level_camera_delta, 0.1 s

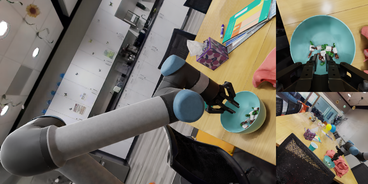R -132 459 538, -10 99 0, 96 10 25, 18. Camera 568, -40 21 90, 46 89 0

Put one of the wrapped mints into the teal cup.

R489513505500503506501
